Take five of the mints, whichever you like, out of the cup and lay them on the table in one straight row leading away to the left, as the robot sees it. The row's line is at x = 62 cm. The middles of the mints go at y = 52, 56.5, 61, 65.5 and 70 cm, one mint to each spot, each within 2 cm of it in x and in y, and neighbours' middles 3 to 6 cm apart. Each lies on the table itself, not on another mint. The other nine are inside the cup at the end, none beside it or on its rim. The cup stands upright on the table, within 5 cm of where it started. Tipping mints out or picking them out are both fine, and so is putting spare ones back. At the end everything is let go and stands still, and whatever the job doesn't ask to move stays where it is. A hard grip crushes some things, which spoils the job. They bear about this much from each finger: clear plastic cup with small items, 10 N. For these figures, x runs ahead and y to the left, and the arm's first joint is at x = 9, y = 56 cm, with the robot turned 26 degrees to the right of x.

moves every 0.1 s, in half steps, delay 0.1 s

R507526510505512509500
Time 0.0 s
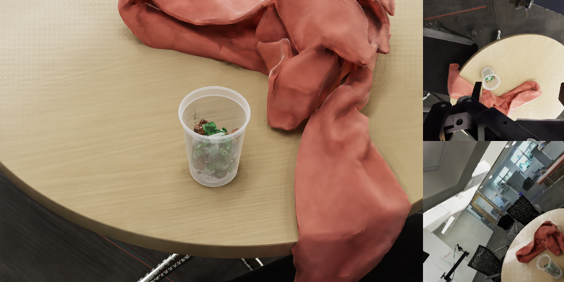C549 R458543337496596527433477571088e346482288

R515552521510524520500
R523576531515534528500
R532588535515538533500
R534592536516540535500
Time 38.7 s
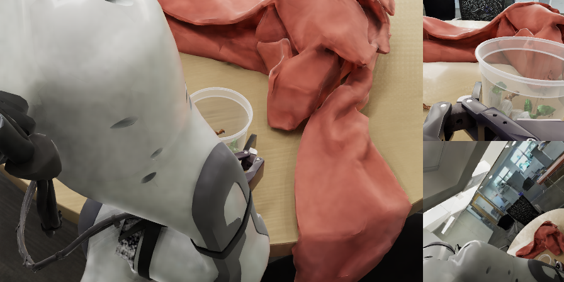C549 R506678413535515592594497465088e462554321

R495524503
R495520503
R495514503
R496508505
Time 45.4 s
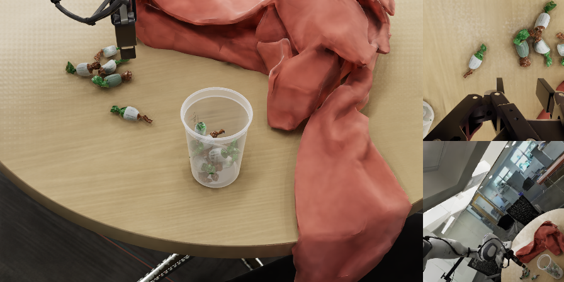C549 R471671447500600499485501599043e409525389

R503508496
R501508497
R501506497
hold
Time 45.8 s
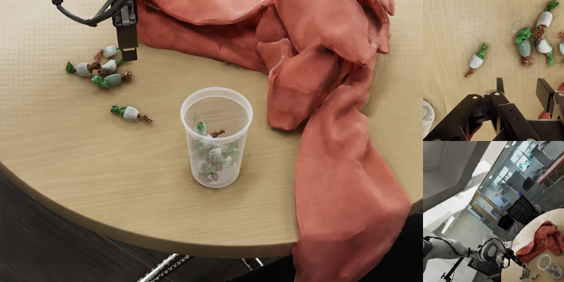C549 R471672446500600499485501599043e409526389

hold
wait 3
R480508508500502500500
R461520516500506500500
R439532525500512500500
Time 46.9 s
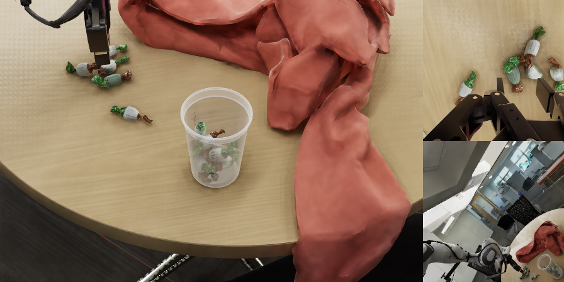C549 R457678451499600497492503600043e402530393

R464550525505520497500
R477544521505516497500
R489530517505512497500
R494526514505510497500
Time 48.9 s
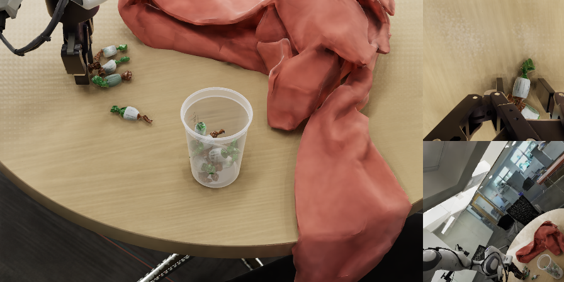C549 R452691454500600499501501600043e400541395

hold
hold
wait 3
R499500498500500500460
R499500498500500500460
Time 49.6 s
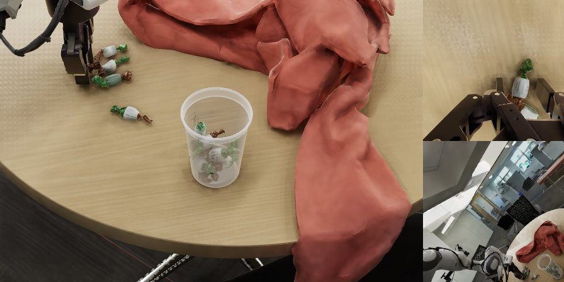C549 R452691454500600499501501600036e400541395

R499500498500500500460
R499500498500500500469
R499500498500500500477
R499500498500500500486
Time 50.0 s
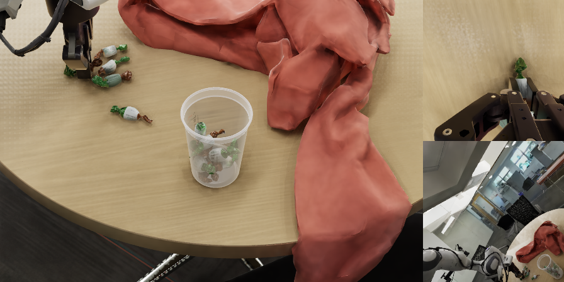C549 R452691454500600499501501600011e400541395

R499500498500500500488
R499498498500500500488
R499498498500500500488
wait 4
R501478497500496500490
R500456496500492500490
R505444479500476500490
R509436461498458501490
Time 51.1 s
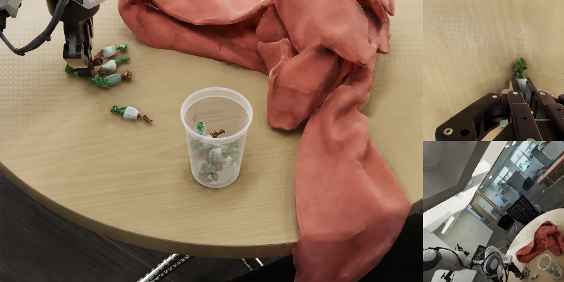C549 R453689455501600500496500600011e401538395

R515446441498448501490
R516460426497444504490
R517472419497442504490
R516478418497440504490
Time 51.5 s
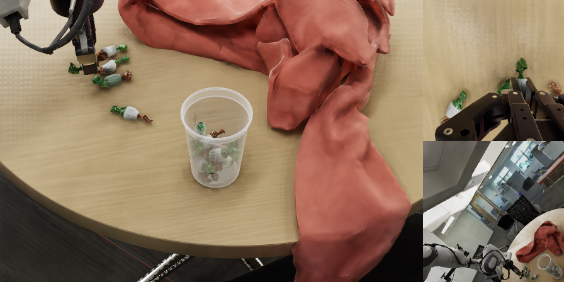C549 R456685447502600499474502597011e404533393

R515480420500440504490
R514480423500440504490
R515480425500440504490
R515478425499438503490
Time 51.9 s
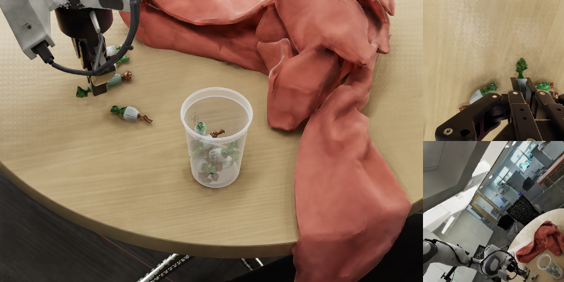C549 R460685437501600499448502585011e411529389

R516478426499438503490
R515478425499440503490
R514486430501444502490
R513494437501452502490
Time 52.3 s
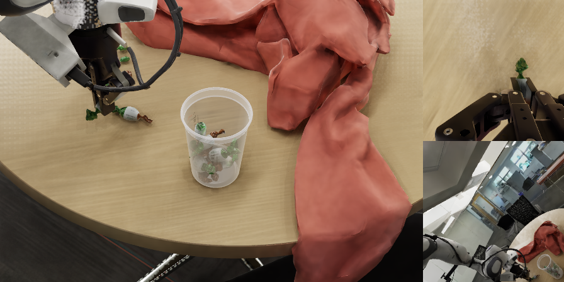C549 R464685425502600499424502565011e419526384

R509498448501460502490
R504504464499474503490
R500508478499484503490
R498510487501488502490
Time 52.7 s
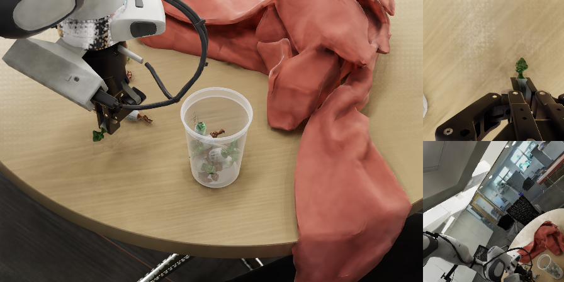C549 R465687420501600499418501557011e423525382

R500514491500490500490
R502516490500492500490
R504518491500494500490
R505520493
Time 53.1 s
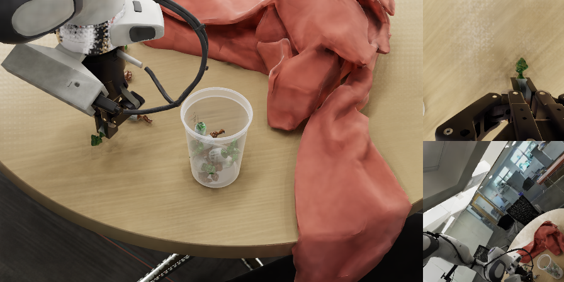C549 R464688420501600499417501556011e424526382

R507522496
R508518498
R512514501500494500490
R513510503500494500490
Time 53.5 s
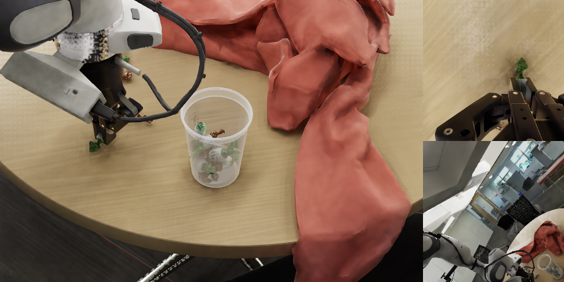C549 R463690419500600499417501556011e424527382

R513508503502494499490
R513508503
R512508501
R510506502
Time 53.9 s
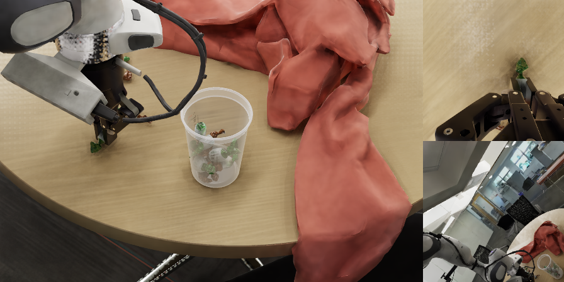C549 R464690419501600499417501555011e425528382

R507504501
R504502503
hold
hold
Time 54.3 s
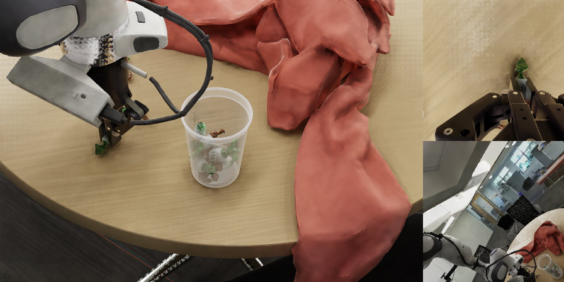C549 R465691419501600499416501554011e425529381

hold
R497500499500500500519
R499500498498500501519
R499500498498500501518
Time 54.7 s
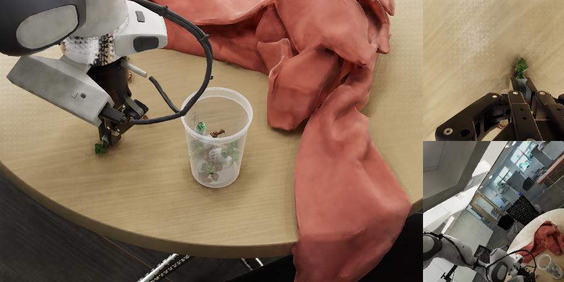C549 R465691419501600499416501554019e425529381

R499500498498500501510
hold
hold
hold
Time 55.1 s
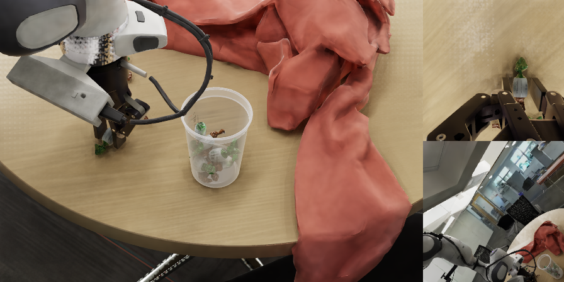C549 R465691419501600499416501554030e425529381

hold
hold
hold
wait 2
R502482499499508498500
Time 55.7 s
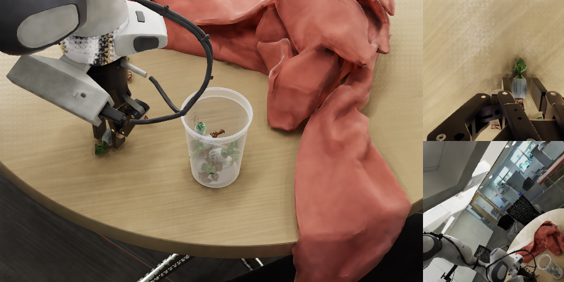C549 R465691419500600499416501554030e425529382

R502466499499514498500
R501460502500530500500
R497456504500544500500
R496456505500554500514
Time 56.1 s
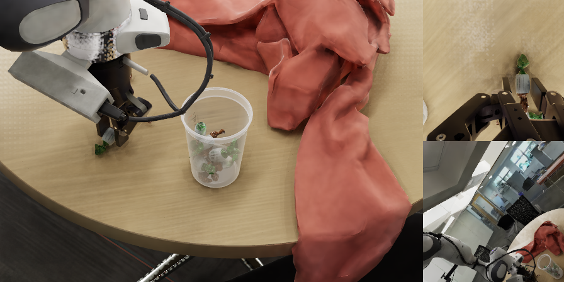C549 R466689420501600499421501561030e424527382

R494458505500558500514
R495464507500560500512
R497468508500562500500
R501474511501562502500
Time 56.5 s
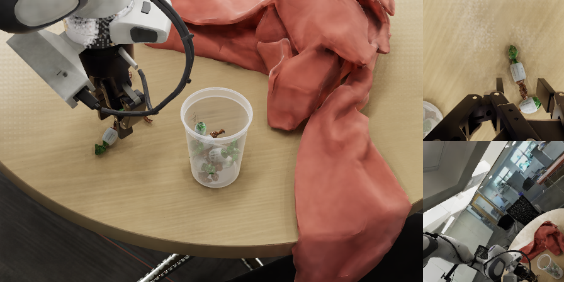C549 R467685422501600499441502580044e421525383

R504480516501562502500
R507484519501562502500
R508488520501562502500
R508494520500562500500
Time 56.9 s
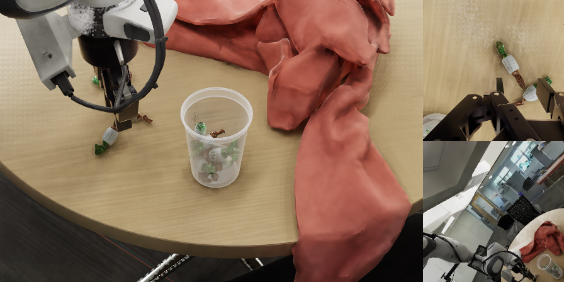C549 R469683424500600498466501594044e417525385

R510500520500562500500
R510506520500562500500
R511510521500562500500
R512510519502560499500
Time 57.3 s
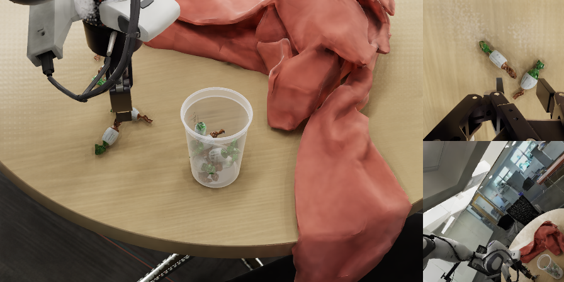C549 R470682427499600498494502600044e415526387

R512510519502556499500
R510510515500546500500
R509508513500546500500
R510508515500548500500
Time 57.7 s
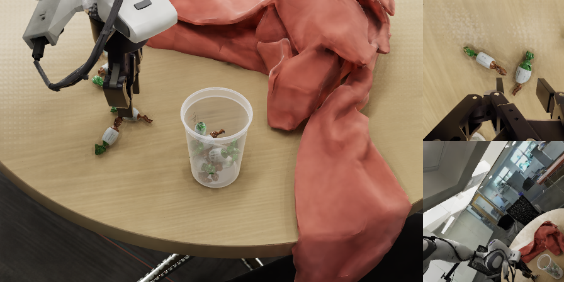C549 R472683430499600499520501598044e412529389

R507508514500542500500
R505508509500530500500
R500508504500520500500
R498508501500514500500
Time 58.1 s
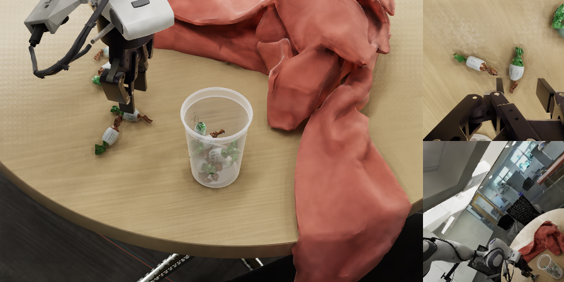C549 R473683431499600498531502595044e411530390

R499506498502510499500
R499504498502508499500
R500504500502508499500
R500504500500506500500
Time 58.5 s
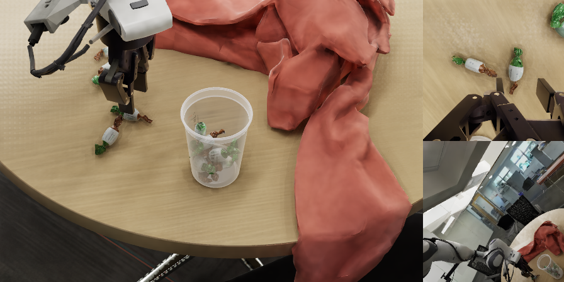C549 R473683431499600499533501594044e411531390

hold
hold
hold
hold
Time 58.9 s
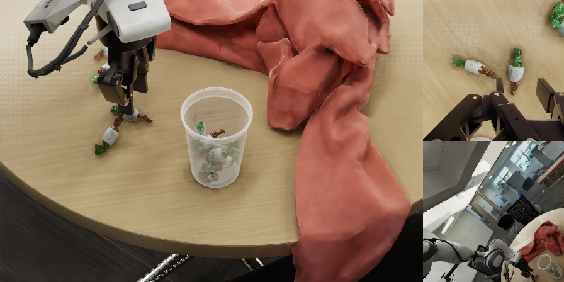C549 R473684431500600499535501594044e411531390

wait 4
R496502505
R494504510
R496514509
R496524506
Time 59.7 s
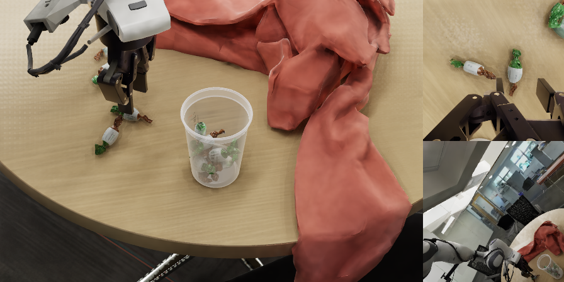C549 R473684432499600499535502594044e410532391

R497526504
R499528503
R499526503
R500524504
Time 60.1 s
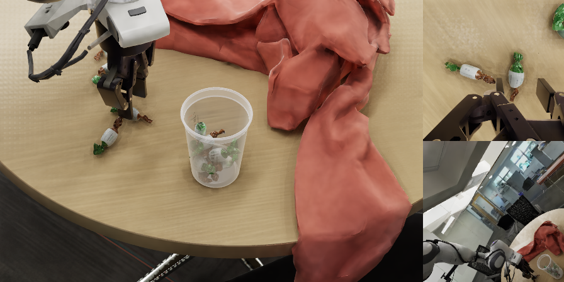C549 R473687432499600498535502594044e410535391

R500522504
R499516507
R499514507
R499514507
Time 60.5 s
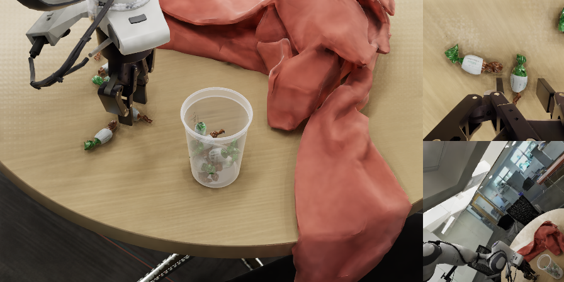C549 R473690432499600497535503594044e410537392

R499510507
R499508507
R499506507
R499504507
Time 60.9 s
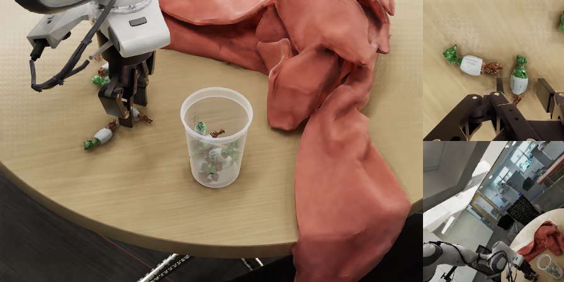C549 R472691432499600497535503594044e411538392

R501502506
R504502503
hold
hold
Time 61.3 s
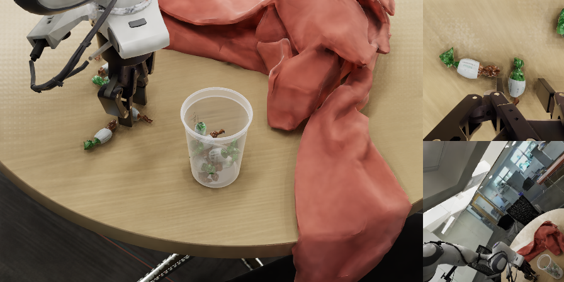C549 R473691432499600499536502593044e411538391

hold
hold
hold
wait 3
R499498498500498500460
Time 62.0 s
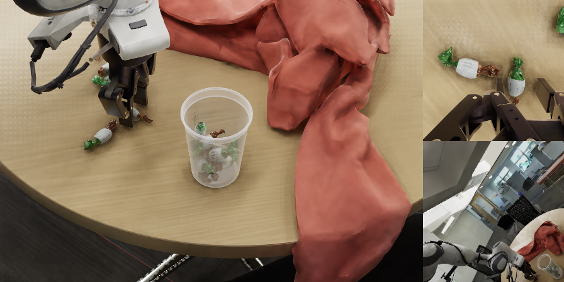C549 R473691433499600499536501593042e412538391

R499498498500498500460
R499498498500498500460
R499498498500498500468
R499498498500498500477
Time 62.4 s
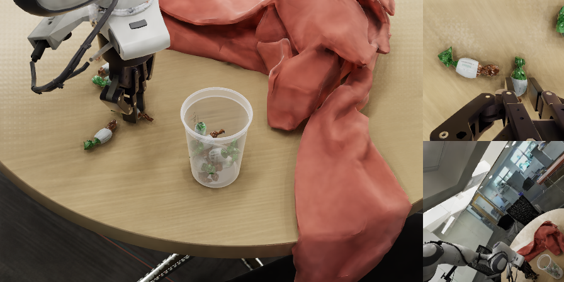C549 R473691433499600499535501593018e412538391

R499498498500500500482
R499498498500500500482
R499498498500500500482
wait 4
R499484498500494500490
R497470499500488500490
